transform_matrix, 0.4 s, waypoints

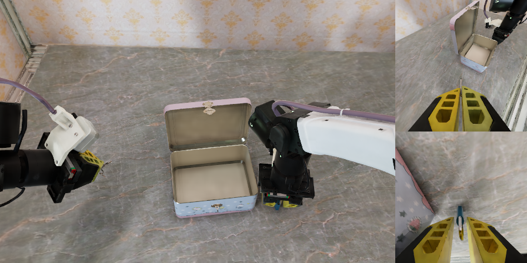R 253 -151 28, -2 -2 -100, -4 -100 2, 18. L 232 195 170, 51 -60 -62, -76 -65 0, 0. Camera -98 -19 697, 62 6 -78, 7 -100 -2
right matrix: 0.999 -0.039 -0.021 0.253 -0.039 -0.999 -0.019 -0.151 -0.020 0.020 -1.000 0.028; gripper: 0.018
left matrix: 0.405 -0.761 0.506 0.232 -0.472 -0.648 -0.598 0.195 0.783 0.003 -0.622 0.170; gripper: 0.000

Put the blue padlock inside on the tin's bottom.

right matrix: 0.999 -0.032 -0.006 0.256 -0.032 -0.999 -0.010 -0.149 -0.005 0.010 -1.000 0.044; gripper: 0.019
left matrix: 0.404 -0.761 0.507 0.232 -0.472 -0.648 -0.598 0.195 0.784 0.002 -0.621 0.170
